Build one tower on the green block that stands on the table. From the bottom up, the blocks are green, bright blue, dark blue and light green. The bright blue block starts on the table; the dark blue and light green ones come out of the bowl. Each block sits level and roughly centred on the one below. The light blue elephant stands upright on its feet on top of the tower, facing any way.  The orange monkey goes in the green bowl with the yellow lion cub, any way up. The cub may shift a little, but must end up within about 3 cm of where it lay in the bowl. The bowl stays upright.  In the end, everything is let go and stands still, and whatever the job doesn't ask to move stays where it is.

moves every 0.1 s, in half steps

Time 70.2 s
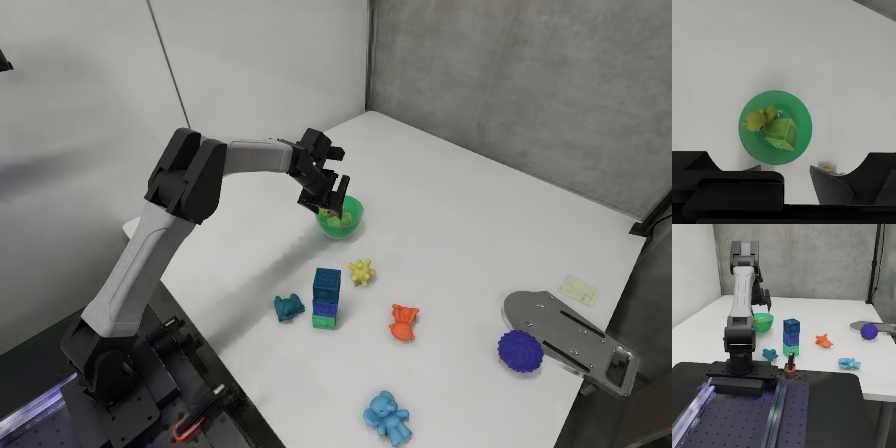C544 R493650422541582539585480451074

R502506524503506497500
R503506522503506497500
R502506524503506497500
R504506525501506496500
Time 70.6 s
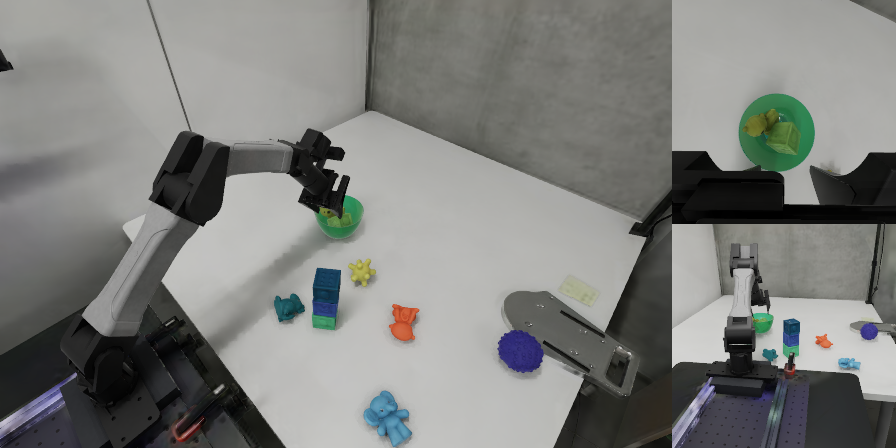C544 R493651424543581539584480449074

R502504520
R500504513
R500502506
R500500506
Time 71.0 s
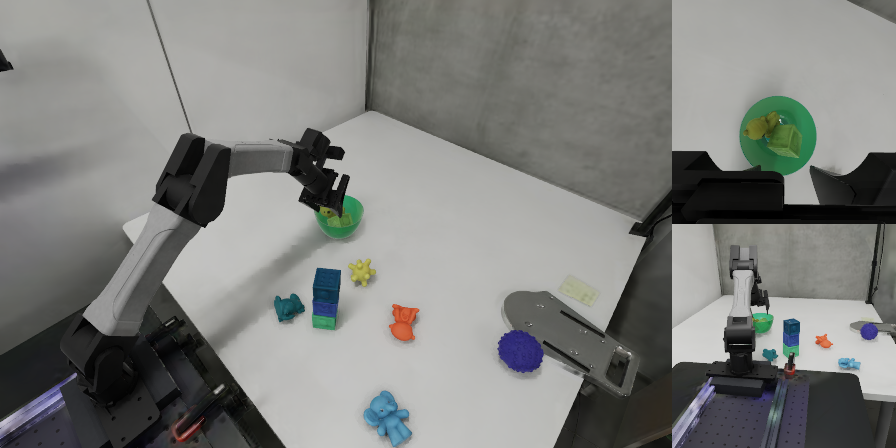C544 R493652425544581538583480449074

R502500507
R502500507
R500500506
R499500504
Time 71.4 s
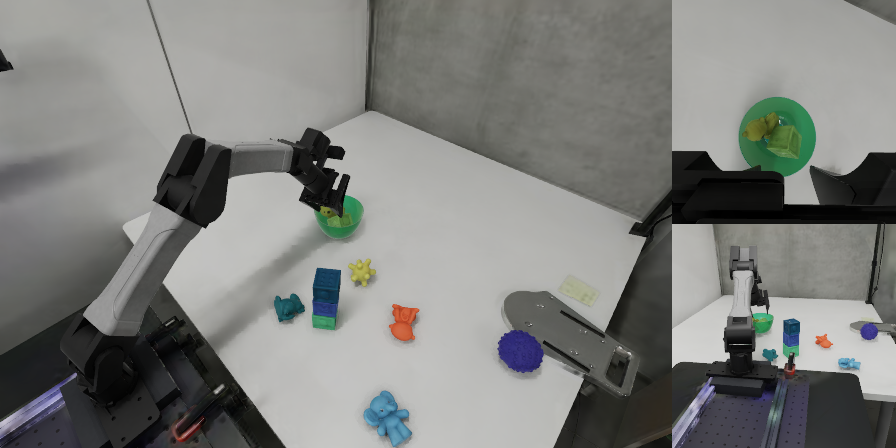C544 R493652426544581538583479448074

hold
hold
hold
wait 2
R509514503
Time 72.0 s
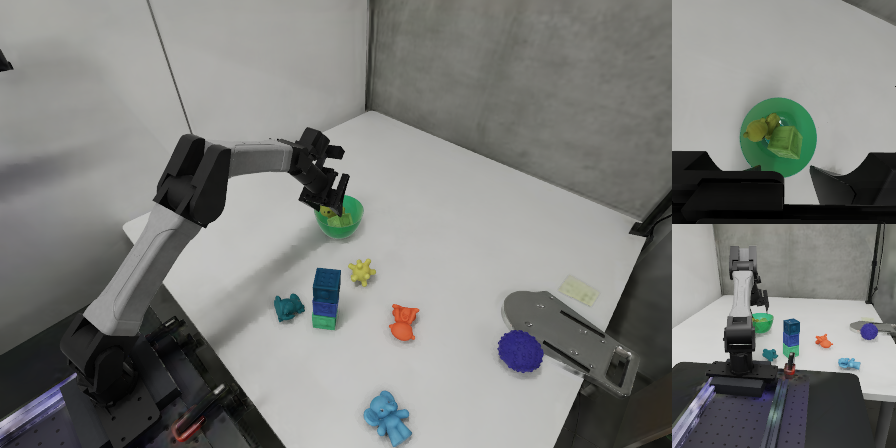C544 R493652426545581538583479448074

R520528504
R528546510
R526554511497500503500
R524550510
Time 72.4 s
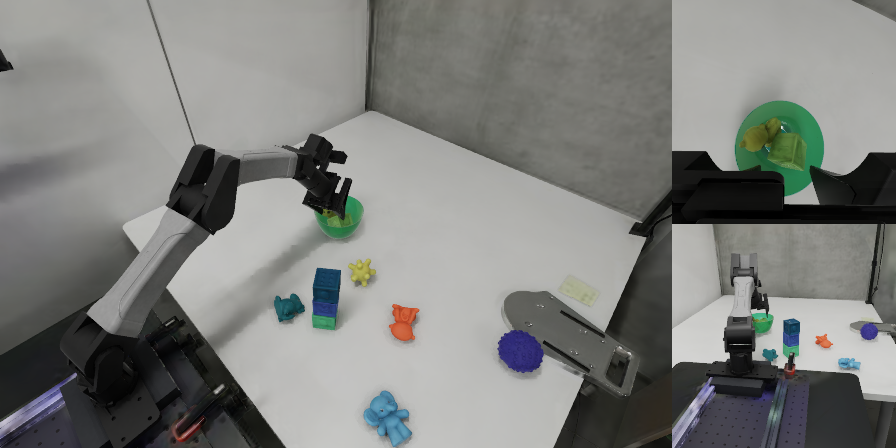C544 R495659430545581538583479448074

R518532502
R516522495
R518514497
R518514502
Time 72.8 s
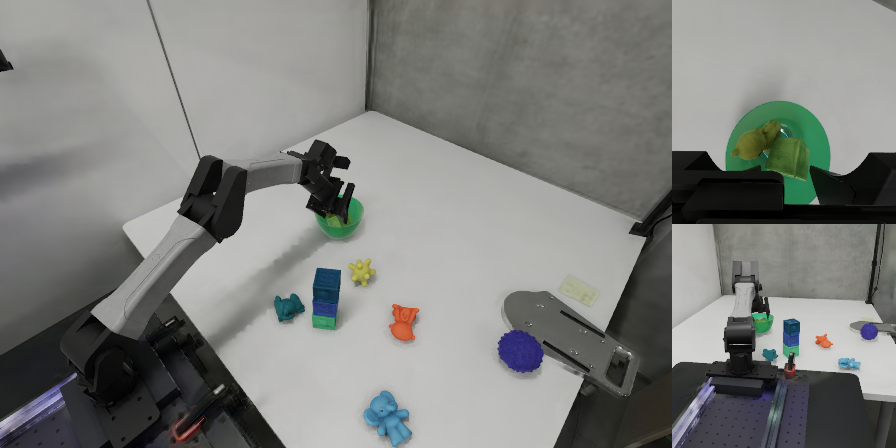C544 R497663431545581538582479447074

R515518501
R510520495
R510520495
R510518495
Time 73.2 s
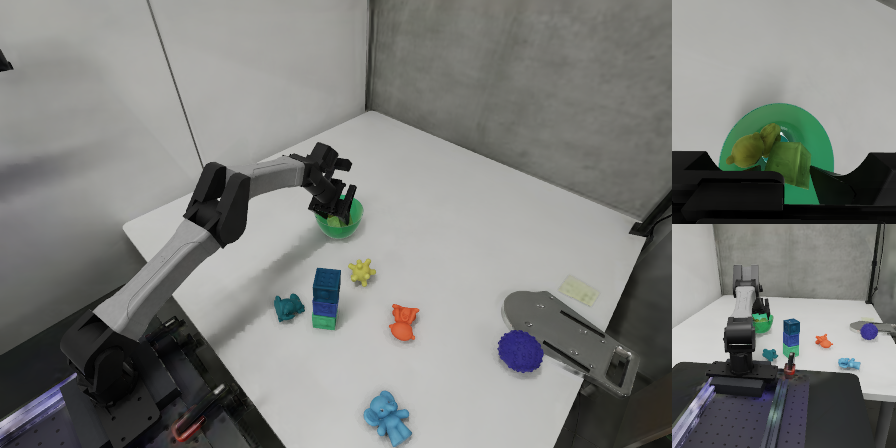C544 R499665432545581538582479447074

R512518496
R509516492
R507514492
R505510491
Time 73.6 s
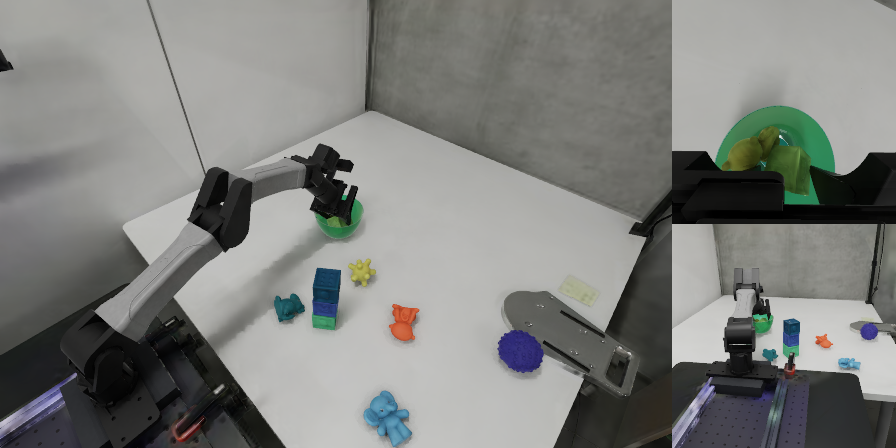C544 R500666433545581538582479447074

R503510491
R503508491
R503508491
R503508491
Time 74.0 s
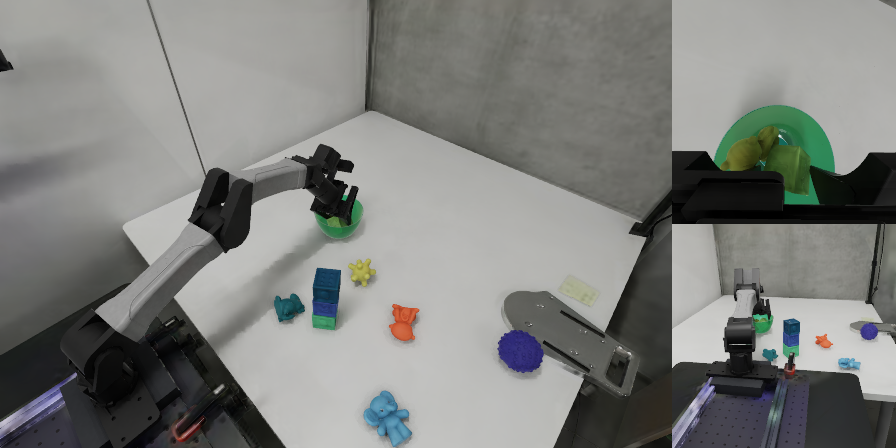C544 R500666432544581538582480447074

R503508492
R499506496
R499504497
R498504499
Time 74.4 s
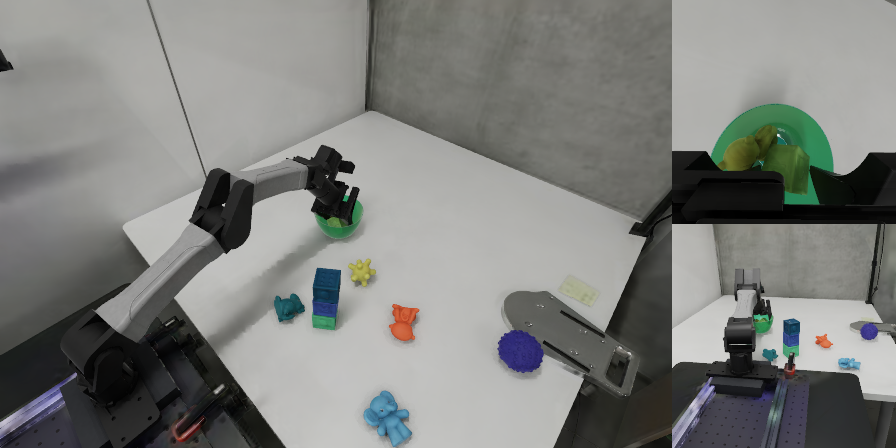C544 R500667432544581538583480448074

R498504499
R498504499
R498504499
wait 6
R498500499500500500460
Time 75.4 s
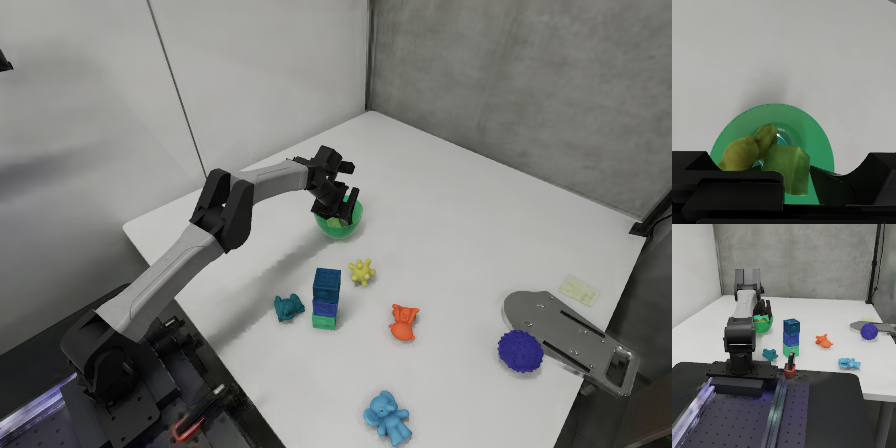C544 R500667432544582538583480448067

R498500499500500500460
R501500498500500500460
R501500498500500500460
R500500500500500500460
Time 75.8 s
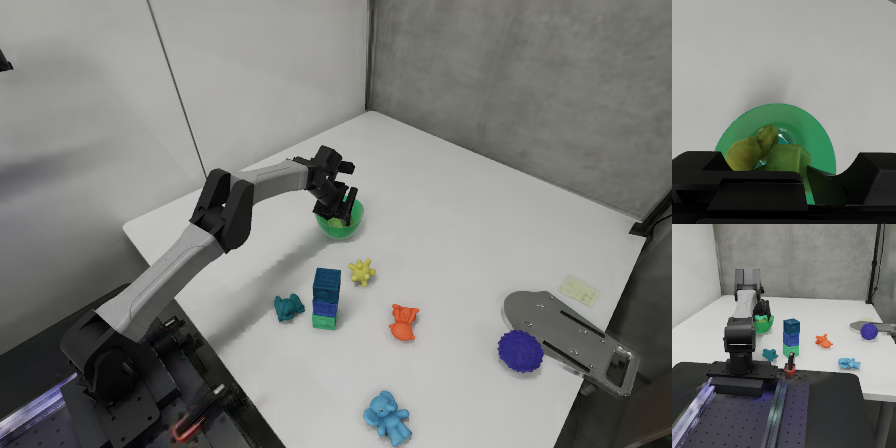C544 R500667432543582538583480448059

R501500498500500500460
R503488505503500497490
R506474513508500494490
R515444526516500491490
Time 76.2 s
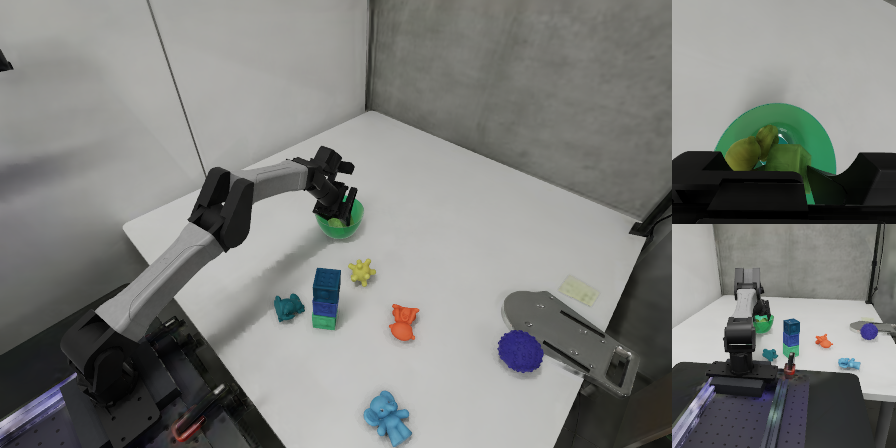C544 R500667432544581539583480448059

R522416541522500484490
R532374557532500479490
R538334570541500474490
R538338563537500477490
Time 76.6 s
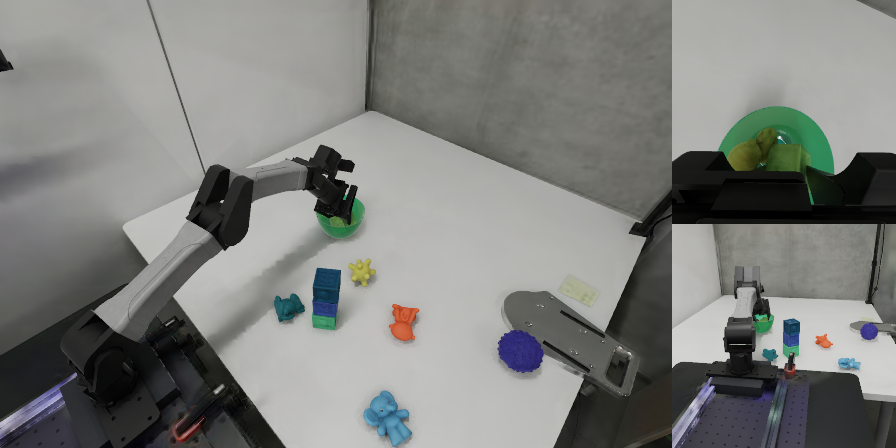C544 R501665434546578542582479447057

R533346558535500478460
R528366547530500480460
R527340545532500479460
R523352537529500482490
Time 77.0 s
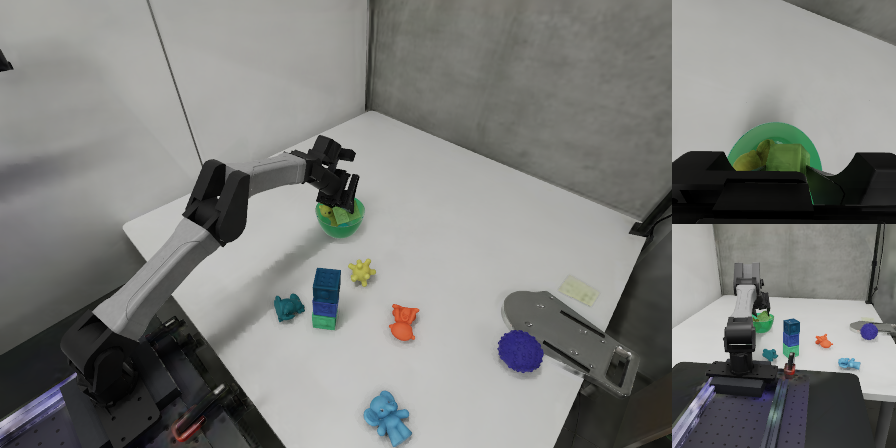C544 R503657436549574546582479446056

R522364535527500484490
R525332540532502481490
R520350534529500482490
R514336515531504483490
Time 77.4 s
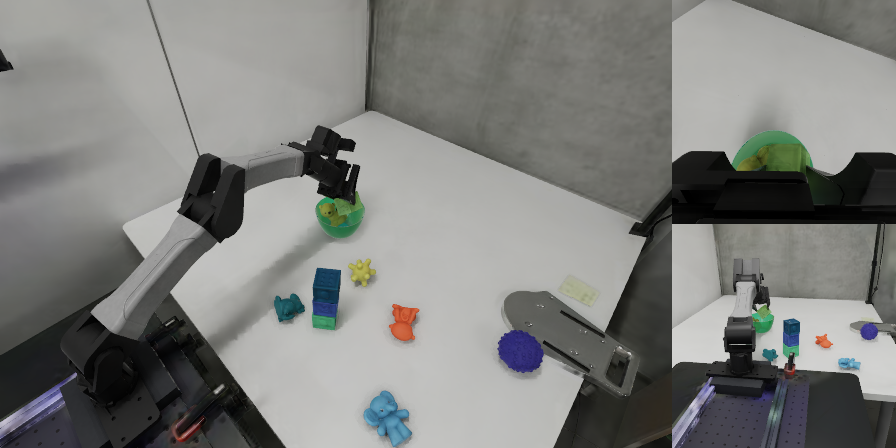C544 R504650438552570549581479445056

R513350513530504485490
R509336503532508486490
R520350517535508484490
R513348492536514487490
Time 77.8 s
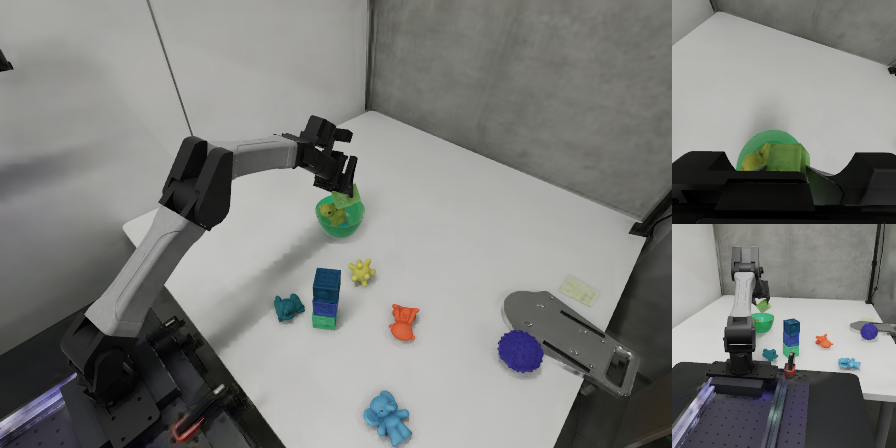C544 R502641435553567552580481443055

R509342473537518489490
R510358476533516490490
R511340466537520489490
R519354487536516487490
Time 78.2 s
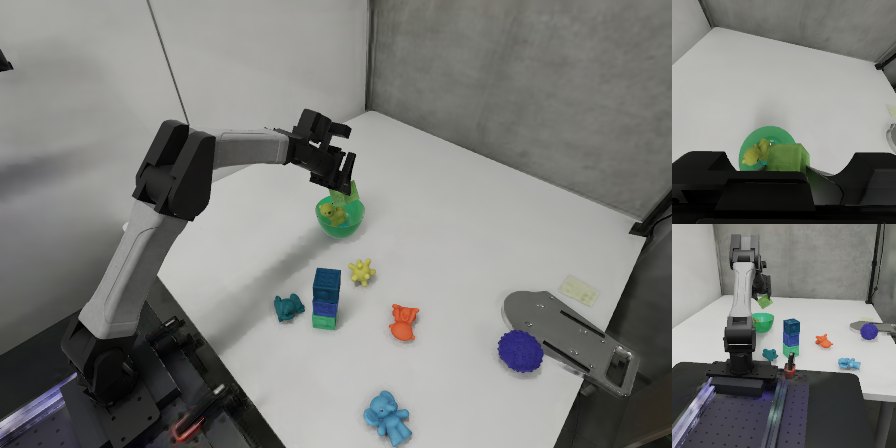C544 R500633427556565551576485437055

R504354461537522491490
R504356457537524489490
R495360439538526494490
R501358441539526492490
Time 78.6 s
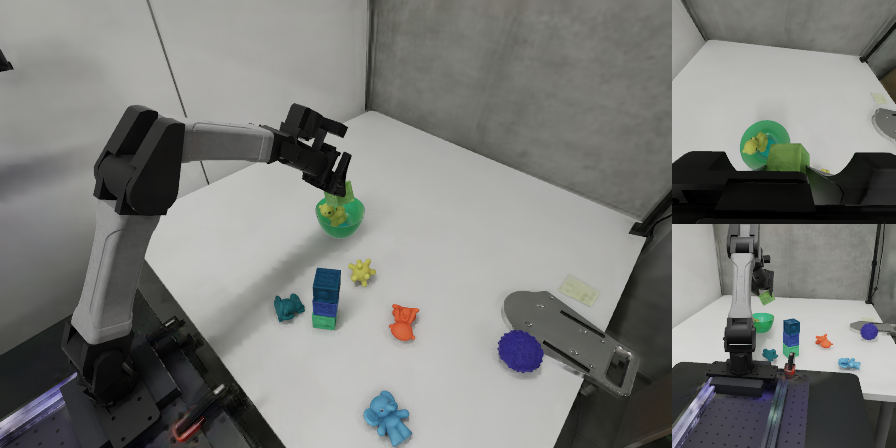C544 R497624416559563550570490429055

R511370468535520489490
R510382465537522489490
R504394455537522491490
R495402433537526496490
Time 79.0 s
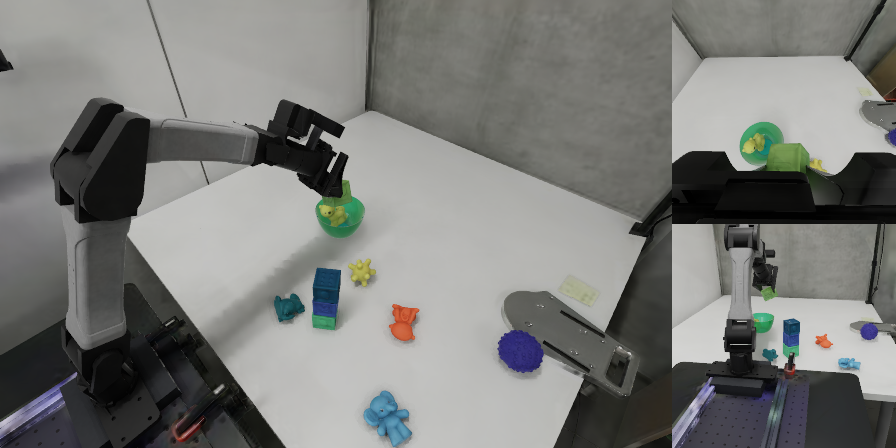C544 R495618407563560549563497422055

R504404455534522492490
R510402457537524489490
R507408454542526489490
R500420437541526491490
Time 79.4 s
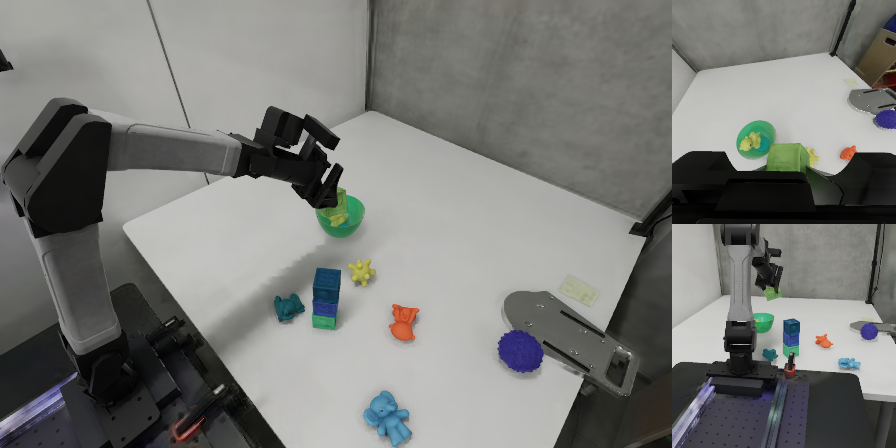C544 R492616396567557547554505416055

R503428427543530491490
R511430430546532490490
R511432441546530488490
R512442445546530488490
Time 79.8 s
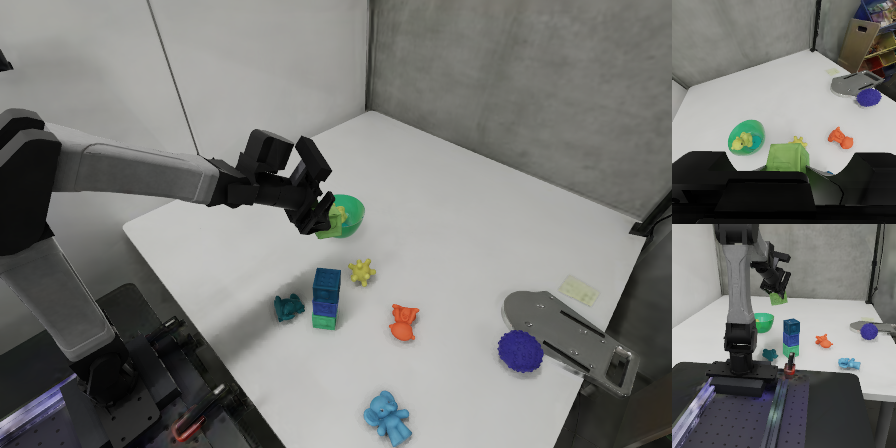C544 R490617381573554542541515410055

R514448446547530486490
R515452448545528486490
R516456446545530486490
R517456449545528486490
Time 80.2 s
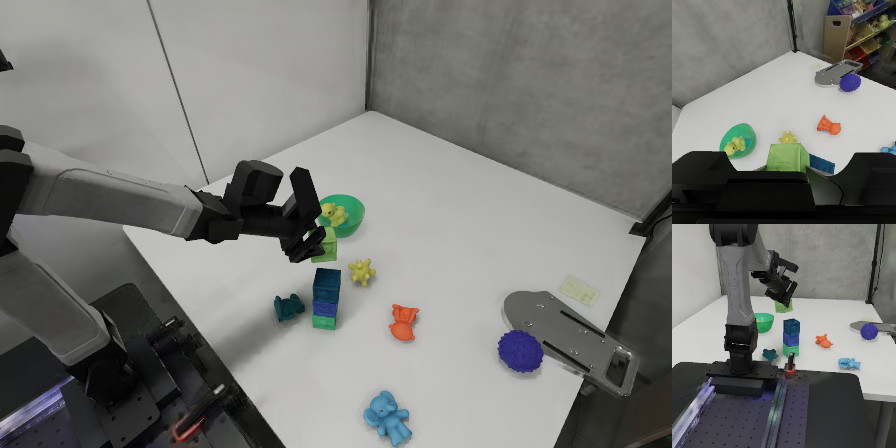C544 R488623369577551537527526407055

R518454453546526484490
R522444473539520484490
R523448489535514482490
R525448502532510481490
